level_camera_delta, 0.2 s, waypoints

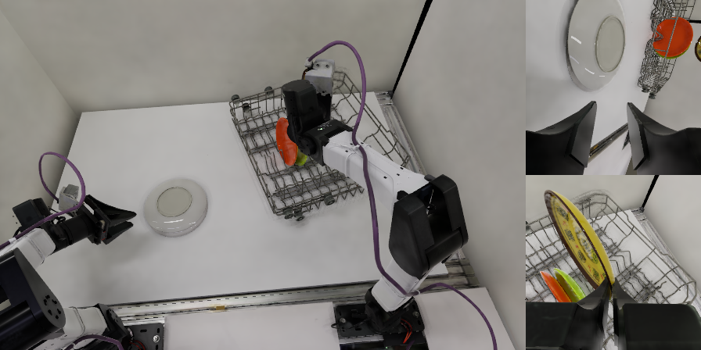R 145 582 596, 40 26 88, 92 -18 -36, 3. L -365 742 365, 52 50 69, 41 -86 31, 39. Camera 846, -2 83 56, 100 2 0

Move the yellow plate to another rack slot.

R522487509504491506497 L499473482496507503501
